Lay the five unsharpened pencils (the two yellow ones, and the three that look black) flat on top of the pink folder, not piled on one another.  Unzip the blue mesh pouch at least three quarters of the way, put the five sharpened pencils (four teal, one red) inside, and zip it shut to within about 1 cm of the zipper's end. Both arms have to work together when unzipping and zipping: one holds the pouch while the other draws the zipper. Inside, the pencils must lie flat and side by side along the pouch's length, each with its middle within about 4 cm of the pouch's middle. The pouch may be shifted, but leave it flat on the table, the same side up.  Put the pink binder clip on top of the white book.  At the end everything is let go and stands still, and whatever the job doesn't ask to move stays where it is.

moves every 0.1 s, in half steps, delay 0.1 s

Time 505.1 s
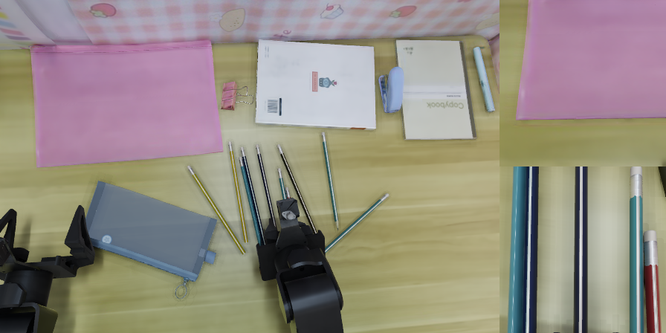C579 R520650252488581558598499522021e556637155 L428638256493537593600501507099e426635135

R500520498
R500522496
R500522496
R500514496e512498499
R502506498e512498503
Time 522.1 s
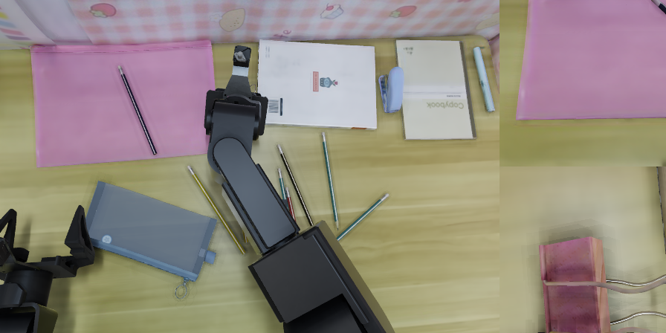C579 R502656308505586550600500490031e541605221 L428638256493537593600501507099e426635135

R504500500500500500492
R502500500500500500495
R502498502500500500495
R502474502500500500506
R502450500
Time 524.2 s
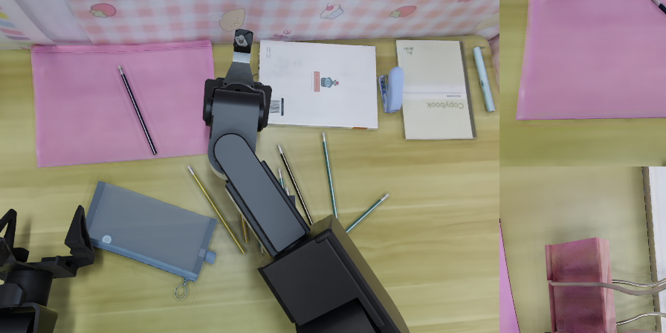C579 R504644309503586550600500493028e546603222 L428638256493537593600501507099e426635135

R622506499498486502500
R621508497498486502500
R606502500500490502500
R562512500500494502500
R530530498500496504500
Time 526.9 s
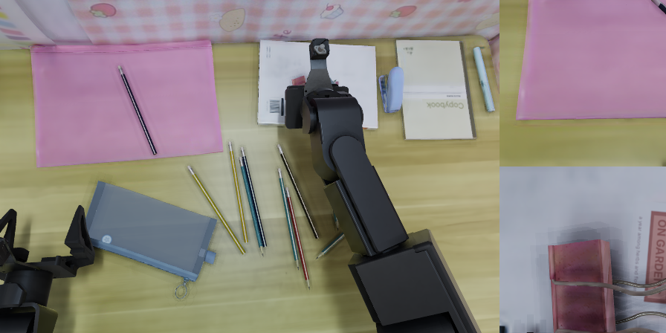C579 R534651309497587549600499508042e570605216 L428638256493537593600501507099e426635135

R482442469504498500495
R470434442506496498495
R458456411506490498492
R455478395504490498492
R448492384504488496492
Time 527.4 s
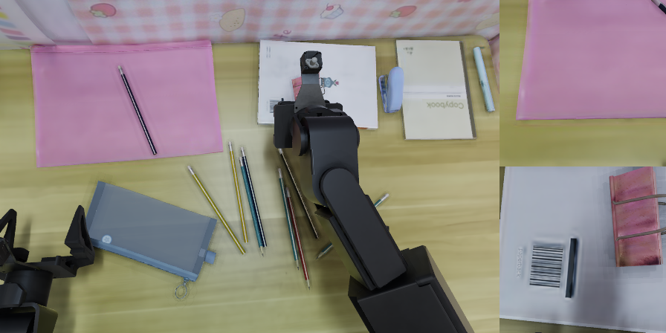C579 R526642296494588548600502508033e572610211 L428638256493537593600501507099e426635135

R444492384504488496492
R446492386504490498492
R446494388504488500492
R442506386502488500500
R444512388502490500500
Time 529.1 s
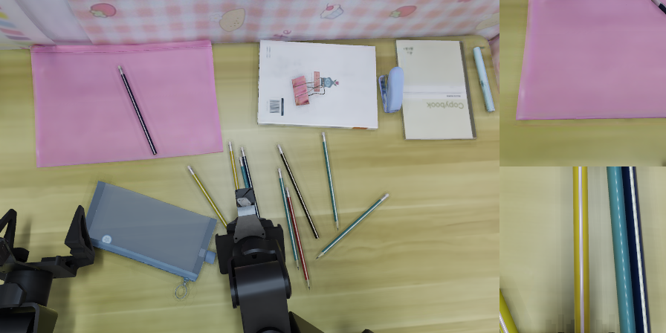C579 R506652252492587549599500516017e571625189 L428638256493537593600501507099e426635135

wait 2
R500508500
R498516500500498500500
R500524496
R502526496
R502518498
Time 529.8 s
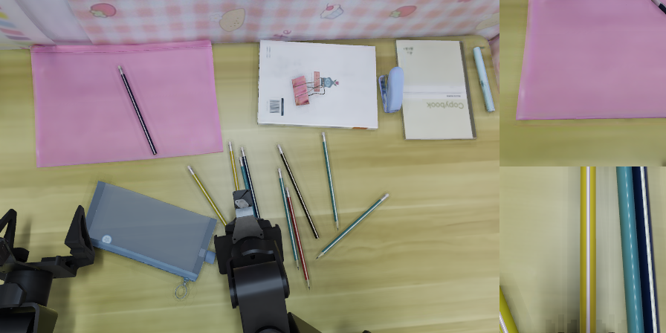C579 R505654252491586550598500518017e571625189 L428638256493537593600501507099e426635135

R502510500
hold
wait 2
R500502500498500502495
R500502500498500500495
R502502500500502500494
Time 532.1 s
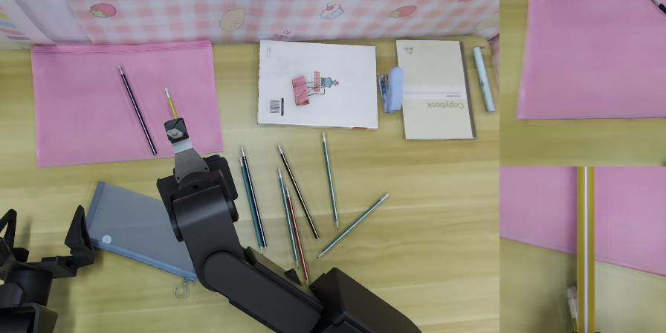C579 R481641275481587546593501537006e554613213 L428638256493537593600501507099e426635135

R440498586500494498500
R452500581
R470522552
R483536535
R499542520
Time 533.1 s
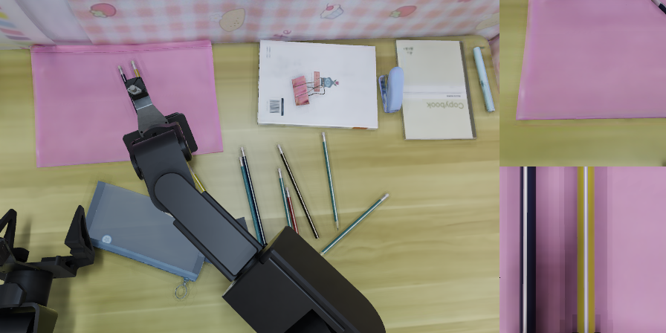C579 R467655293480588544592501540006e535603222 L428638256493537593600501507099e426635135

R496488506
R496488506
R496488506
R496486506
R496488506
R498490506
R498492504
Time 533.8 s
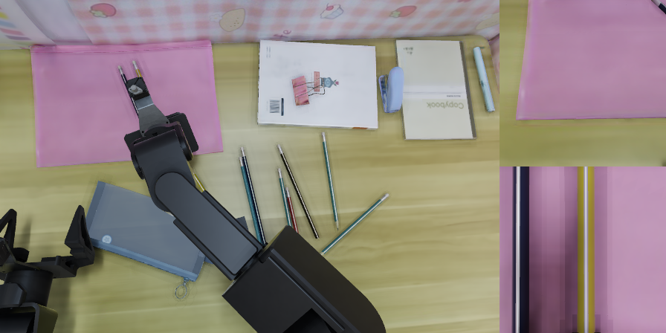C579 R467655293480587544591500540006e535603222 L428638256493537593600501507099e426635135

R498494502
hold
hold
R500498500500498500514
R500498500500498500508
hold
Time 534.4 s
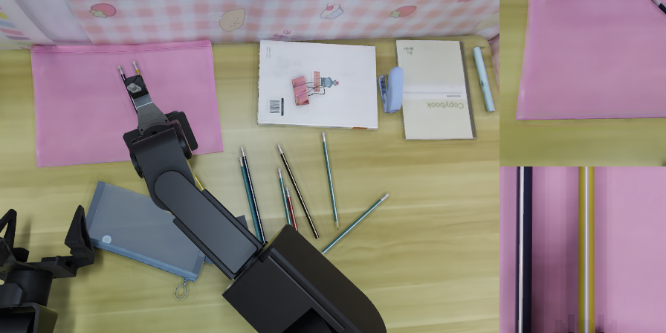C579 R467654293480587545591500541012e535603223 L428638256493537593600501507099e426635135

hold
hold
hold
R502480496
R504458494
R526434470504496500504
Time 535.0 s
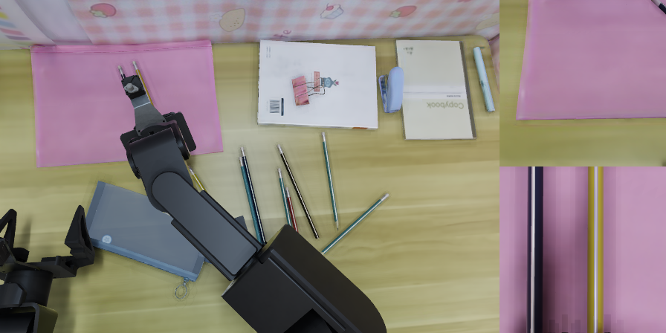C579 R466652292479588543591501541014e537603222 L428638256493537593600501507099e426635135

R554428446504494500500
R574456415506490502500
R578492387504486502500
R579508375502484500500
R583502380502486500500
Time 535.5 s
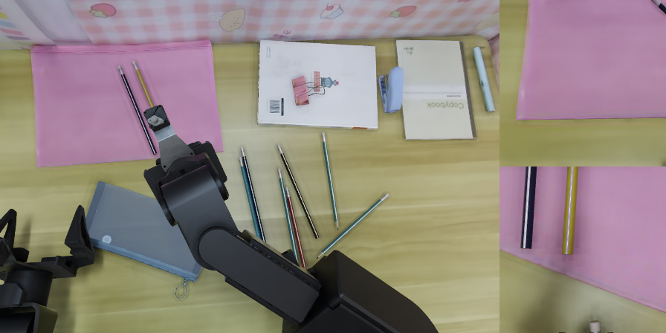C579 R481641274477588542588501547016e557609216 L428638256493537593600501507099e426635135

R580502385504486502500
R578512385504488502500
R567530405500492500500e587506438
R549538427500494500500e566500451
R527542464
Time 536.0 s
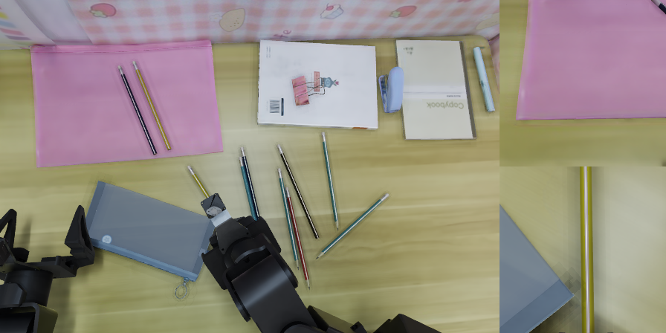C579 R499645249472587541584500555016e581615200 L428638256493537593600501507099e426635135

R513552481
R509540491
R512526497496502496500
R508512499
R508512499
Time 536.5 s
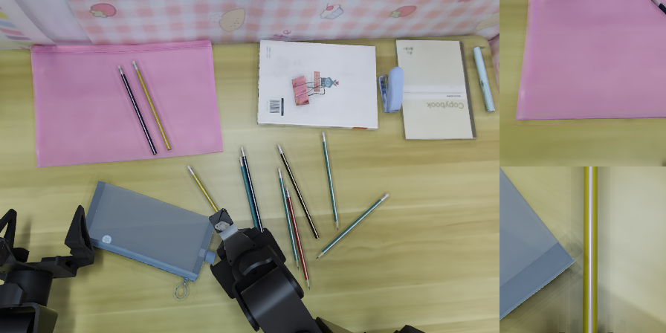C579 R500650246471586542583500556016e584615196 L428638256493537593600501507099e426635135

R508512499
R508512499
R508510497
R506508496
R504506498
R504502500
hold
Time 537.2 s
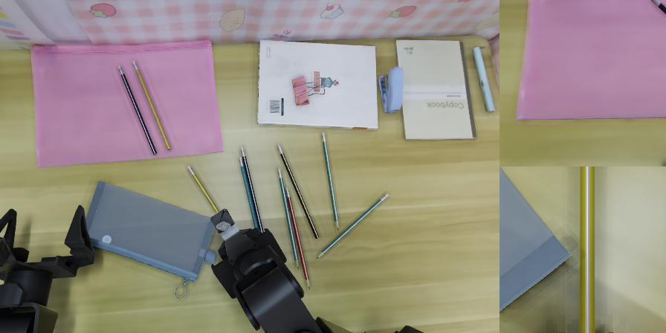C579 R501652245472587541583500556016e584615196 L428638256493537593600501507099e426635135

hold
hold
R500508500
R502516502
R502522500
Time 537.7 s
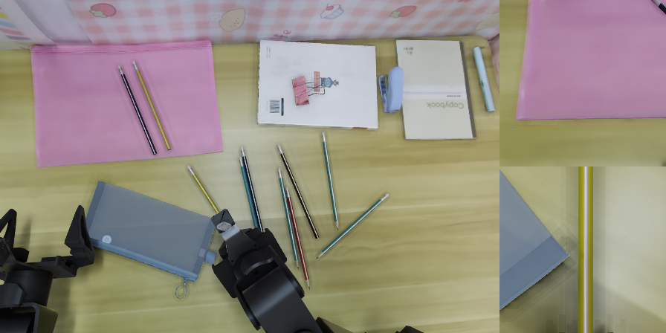C579 R501652246472586542583500556016e585616195 L428638256493537593600501507099e426635135

R502524500
R500516498
R498506498
hold
hold
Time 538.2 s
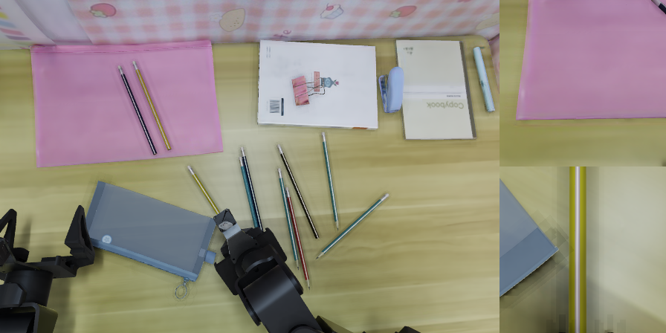C579 R502656246472587542583500556016e585616194 L428638256493537593600501507099e426635135

R496500500
R496500500
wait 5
R500500500500500500495
R500500500500500500495
R500500500500502500494
R500500502500502498495
R502500502500500498495
R498502500500500500495
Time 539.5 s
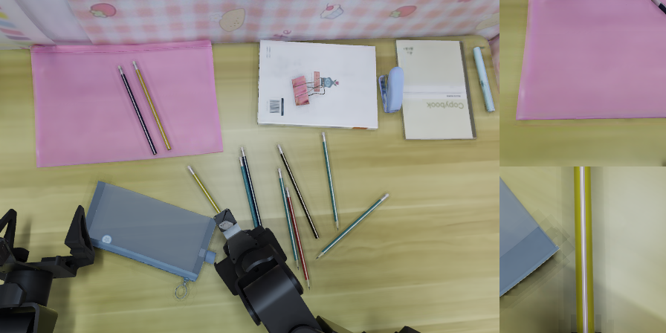C579 R502656246472587541583500555006e585616194 L428638256493537593600501507099e426635135

R500500502500500500495
R500502500500500500495
R500500502500500500506
R500478500
R500456502
R484424523502502502500
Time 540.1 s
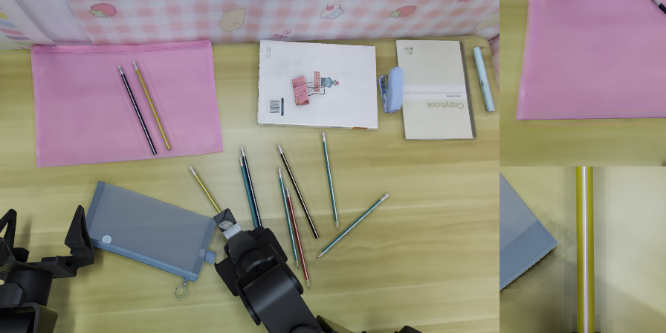C579 R502656245474588539583500555006e584615196 L428638256493537593600501507099e426635135

R468398548506504504500
R437414592512506507500
R418450612510508507500
R423482625502516502500
R433490628500518502500
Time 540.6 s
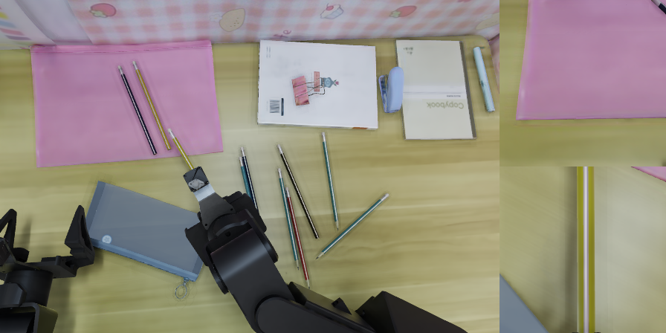C579 R491642261476587542586499551006e571611209 L428638256493537593600501507099e426635135

R437488622500516502500
R444490614500514500500
R451496597498510502500
R460502583498508502500
R478524557
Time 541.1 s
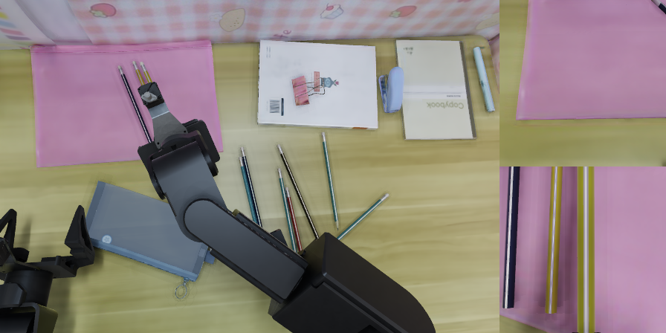C579 R475642288480587545590499543006e549604222 L428638256493537593600501507099e426635135

R485538535
R495546514
R498542504
R496534498
R494528496
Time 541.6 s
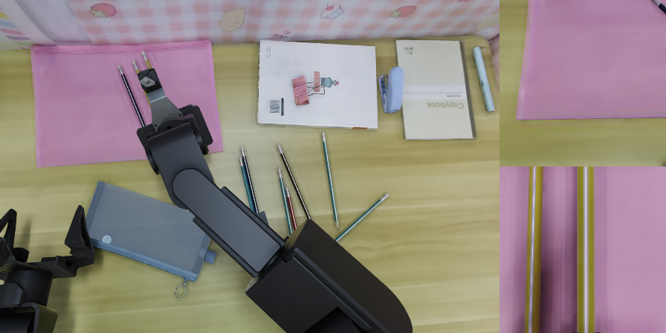C579 R474651295482587546591497542006e542601224 L428638256493537593600501507099e426635135

R490512495
R490498497
R488492499
R488492499
R488492497
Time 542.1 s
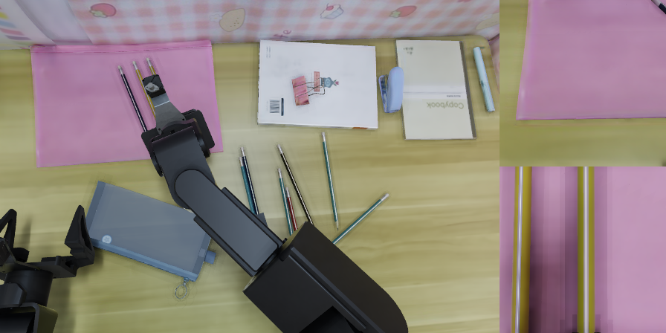C579 R474654294482587545591498541006e541602223 L428638256493537593600501507099e426635135

R490492497
R494496498
R494496498
R494496500
R496498500
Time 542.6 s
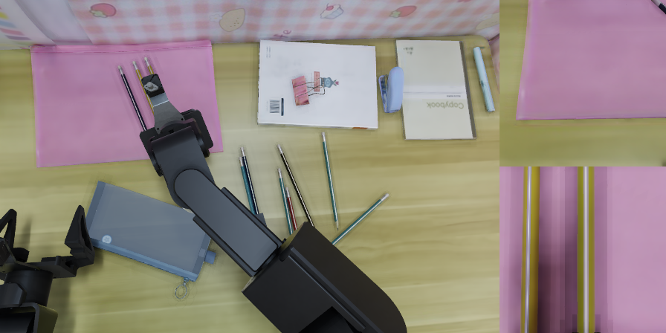C579 R473654294481587545591499541006e541602223 L428638256493537593600501507099e426635135

hold
hold
hold
R502498500500500500514
R500498500500500500508
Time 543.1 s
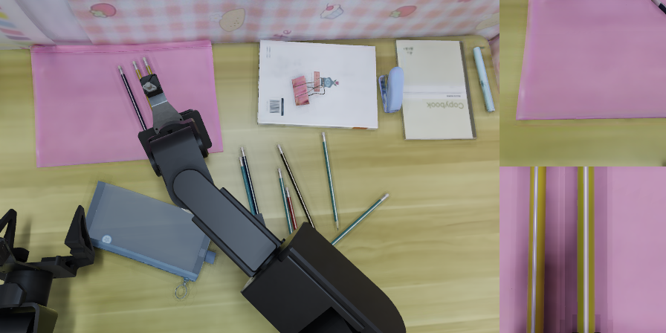C579 R473654294480587545591499541008e541602223 L428638256493537593600501507099e426635135

hold
hold
R504502502
hold
R506478498
R508456497
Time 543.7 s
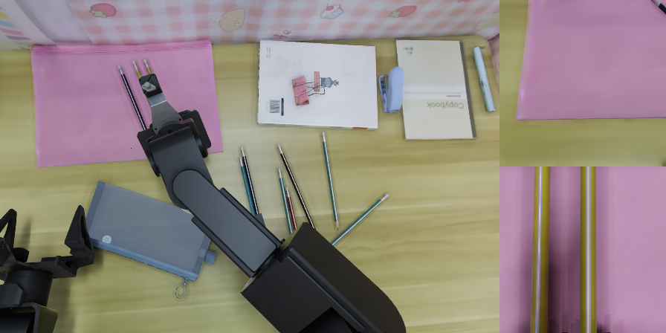C579 R472653294480588544591500541014e542603223 L428638256493537593600501507099e426635135

R535432480504498500504
R579426468
R614452450508500499500
R619486428
R620500416502500500500
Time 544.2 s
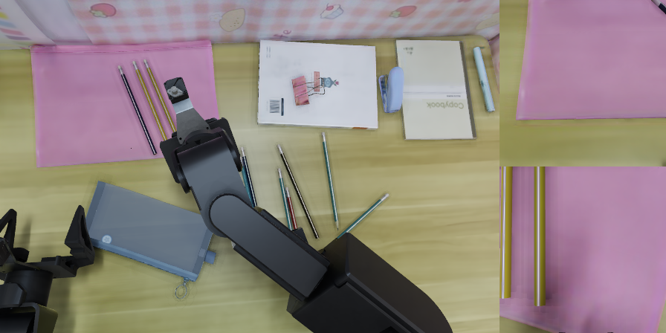C579 R487642284480588543591501541016e559604219 L428638256493537593600501507099e426635135

R624494423
R623488429506500500500
R624494425
R624506423504502500500
R622512423
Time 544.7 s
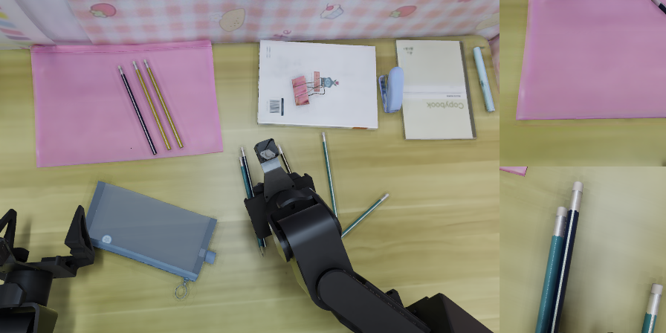C579 R517643265481587545592500539016e588608201 L428638256493537593600501507099e426635135

R599522435
R580528452
R540538475
R521546489
R510530499
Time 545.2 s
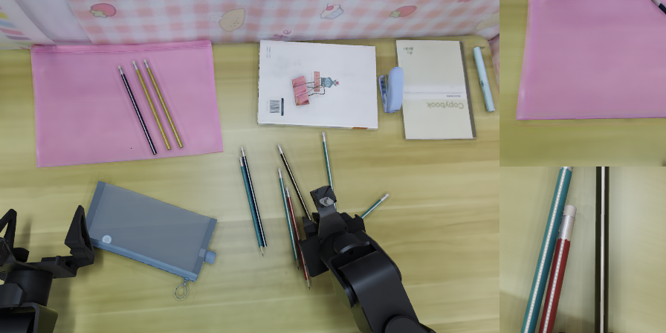C579 R534649253479586546592501539016e605606185 L428638256493537593600501507099e426635135

R512520497496504496500
R504510496
R502508498
R500508498
R500506498
R500506498
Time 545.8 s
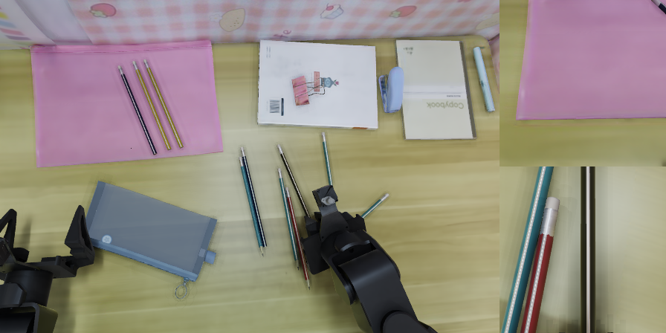C579 R536652254481587546593500538016e605606184 L428638256493537593600501507099e426635135

hold
hold
hold
hold
R502506500
R504512502
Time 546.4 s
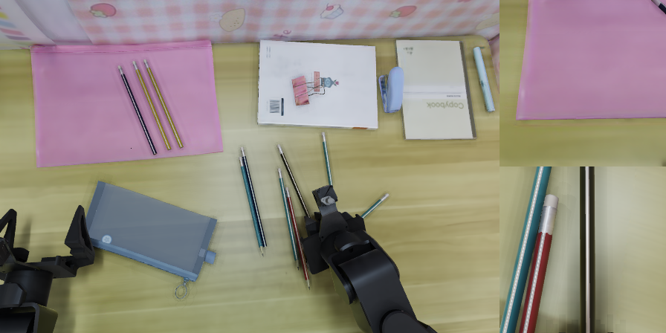C579 R536652254481587546593500538016e605606184 L428638256493537593600501507099e426635135

R504516500
R502516500
R498516498
R498518498
R498512498
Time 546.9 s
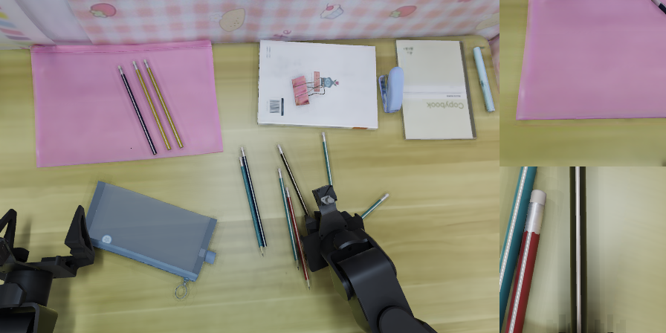C579 R537655254482587546593500537016e605607184 L428638256493537593600501507099e426635135

R500506496
R500506496
R500506496
R500506496
R500506496
R500506496
R500506498
R500504498
R500506496
R500504498
R500504496
R500504498
R500504498498498500495
R500506498498500500495
R502504498500500498494
R502504498498500498495
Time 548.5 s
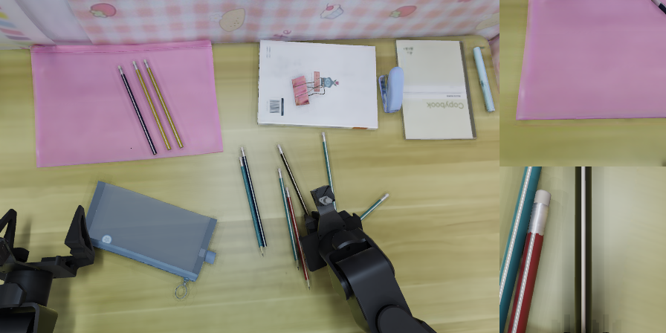C579 R536656254481586547593500538012e605607183 L428638256493537593600501507099e426635135

R502506496498500500495
R502504498498500500495
R504504498498500498495
R504504498498500498495
R504504500500500498495
R504482500500500498506
R502460498
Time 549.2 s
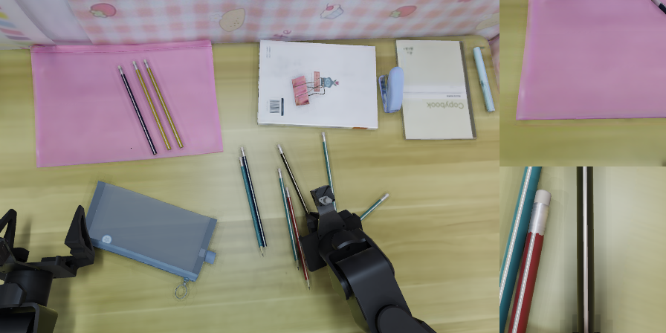C579 R536656254481587546593500538006e604607184 L428638256493537593600501507099e426635135

R479426515
R457398535506498502500
R416410574512496505500
R377446587512494507500
R368480585504494506500
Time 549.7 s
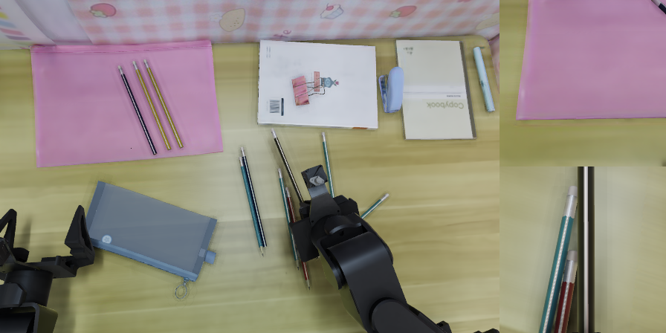C579 R527644261483588544593499538006e598606194 L428638256493537593600501507099e426635135

R386486586
R395482593
R389482592504500500500
R392484586
R404486581502500500500
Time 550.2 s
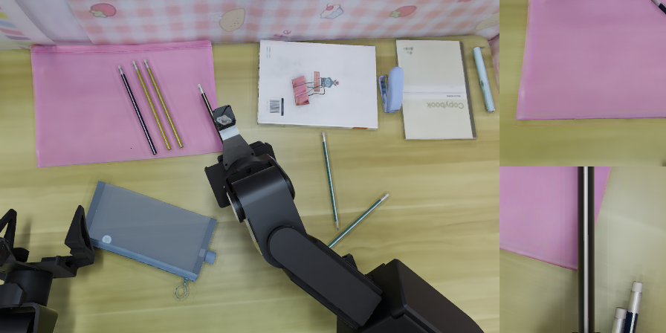C579 R497643280479588543591501541006e570607214 L428638256493537593600501507099e426635135

R421492571
R433496563
R455518541
R472532528
R491540515
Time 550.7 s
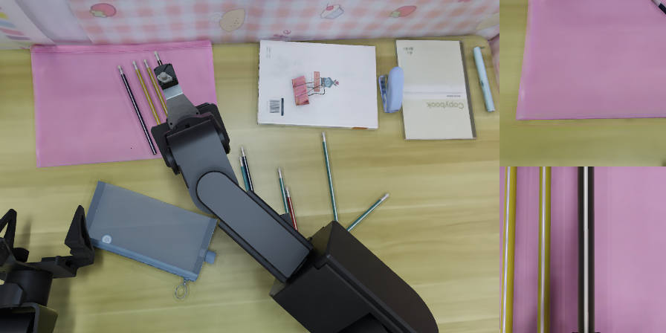C579 R479645294480587545591500541006e549602224 L428638256493537593600501507099e426635135

R499538508
R498530502
R494526498
R490508497
R490494499
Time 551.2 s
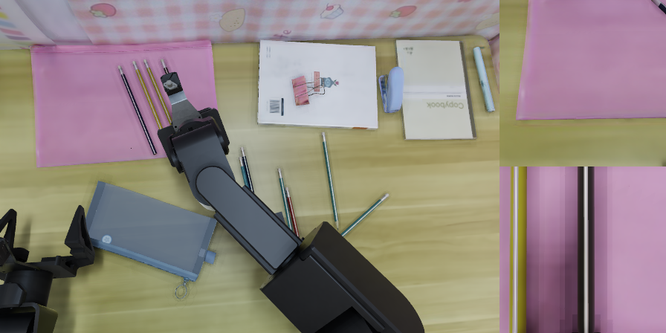C579 R480655295481588544591499540006e546603223 L428638256493537593600501507099e426635135

R490488501
R488488501
R488488501
R490488501
R494490504
R496492504
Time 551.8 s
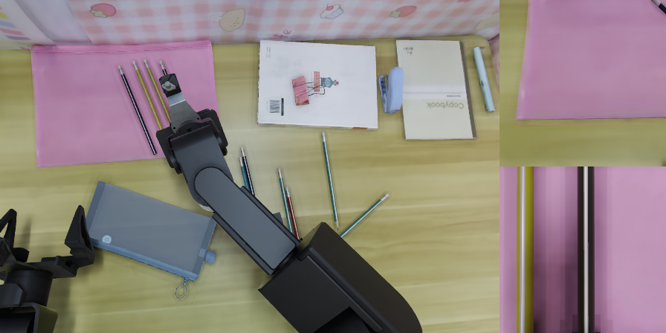C579 R479655295481588544591500541006e546603223 L428638256493537593600501507099e426635135

R496492502
R498494500
R498496500
hold
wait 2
R502500500500500498514
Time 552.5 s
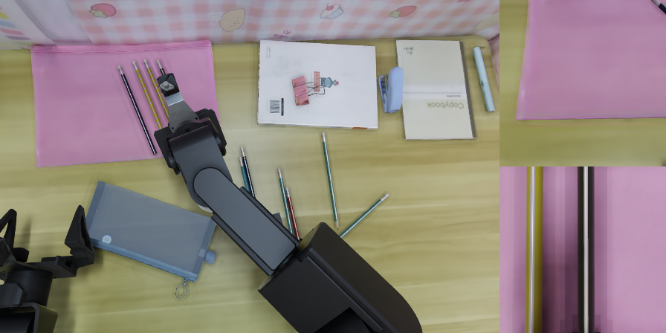C579 R479654295480587544591500541006e546603223 L428638256493537593600501507099e426635135

R502500500500500498508
hold
hold
hold
hold
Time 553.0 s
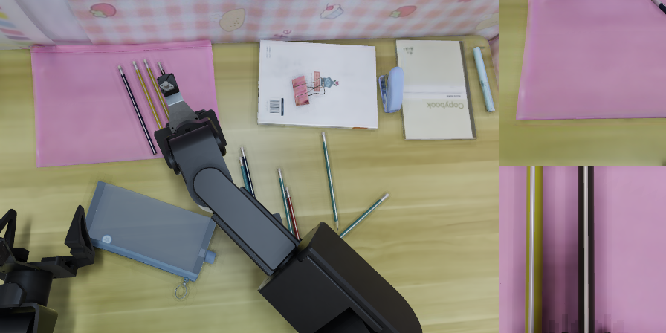C579 R479654295480587544591500541014e546603223 L428638256493537593600501507099e426635135

R502482500
R502462498
R518434479504500502510
R539418459506502502510
R569446431508506501507
R575488401504506500500
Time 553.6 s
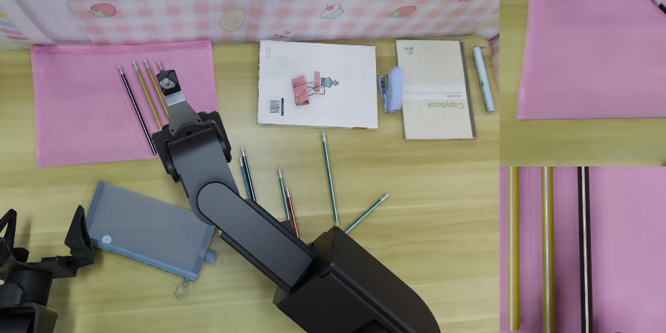C579 R483641289481587545593501537022e553604221 L428638256493537593600501507099e426635135

R571510383500504500500
R572502387502504500500
R572494393502504502500
R574498391502506500500
R576506389502506498500
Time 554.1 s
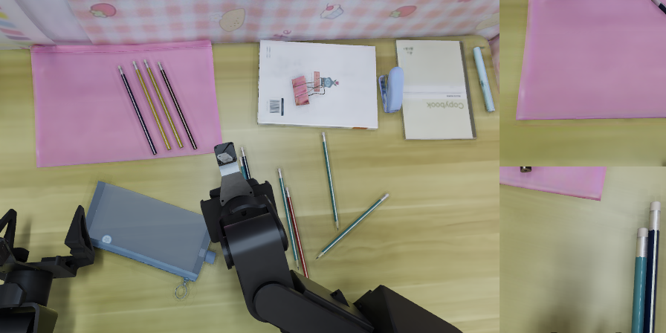C579 R502641263485587546596501529023e574613206 L428638256493537593600501507099e426635135

R572512385500504500500
R572516395500504500500e579496435
R567520403e575490439
R542528439498498498500
R520538467
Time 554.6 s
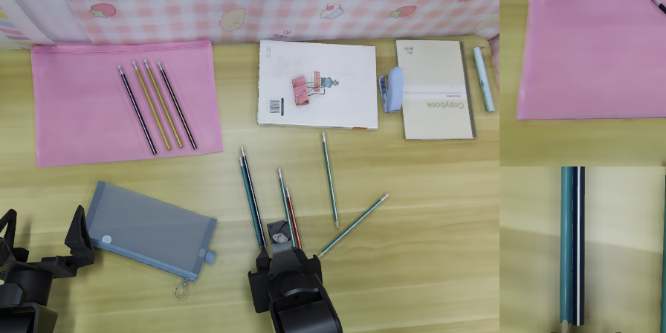C579 R518645239487587548597501524023e590614191 L428638256493537593600501507099e426635135

R507528490
R510516497
R508510499
R508508499
R508508499
R506508498
R504508498
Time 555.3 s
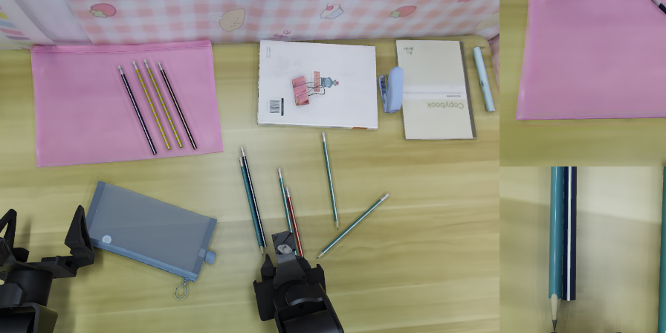C579 R519648237487587548597501524023e592615187 L428638256493537593600501507099e426635135

R504506498
R502504498
hold
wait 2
R501512508
R503524516
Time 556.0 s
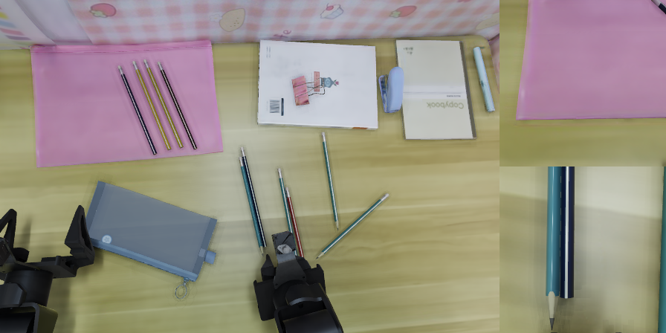C579 R519649237487587548597501524023e593615187 L428638256493537593600501507099e426635135

R505528516
R505524514
R501518510
R500516504
R496508502
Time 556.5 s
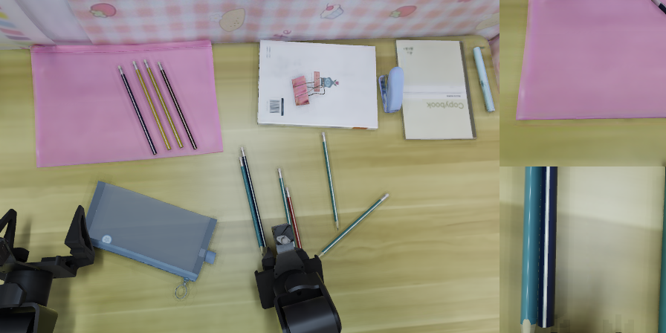C579 R521655240488587547597499525023e593616186 L428638256493537593600501507099e426635135

R494502502
R486502499
R478502496
R468502496
R468500498
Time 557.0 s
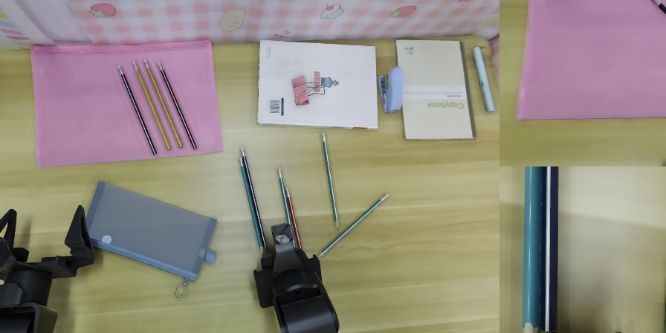C579 R519656240489587547597500523023e591616186 L428638256493537593600501507099e426635135

R474500496
R482502497
R486502497
R486502497
R486502497
R486502497
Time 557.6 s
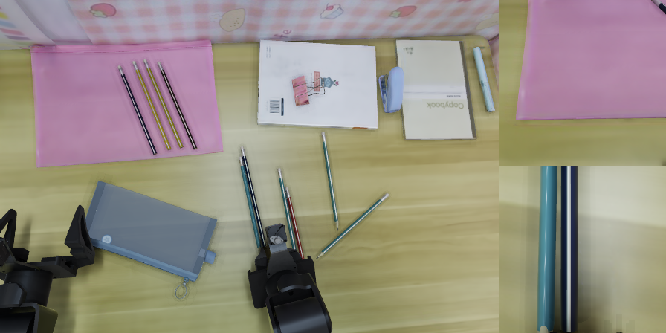C579 R518656239488587547597500523024e590618186 L428638256493537593600501507099e426635135

R490500497
R494500498
R496500500
R498500500
hold
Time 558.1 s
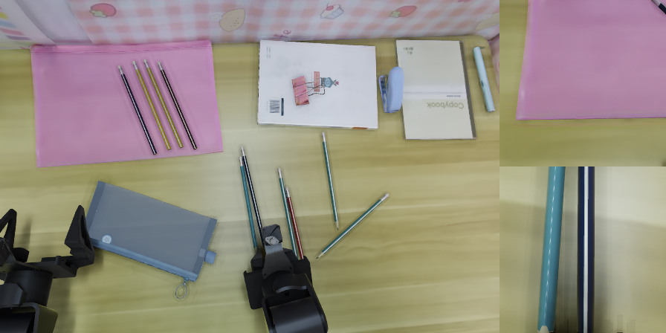C579 R516656239488587547597501524024e589618187 L428638256493537593600501507099e426635135

hold
R499500508
R499500516
R496500526
R498500532
R501500536
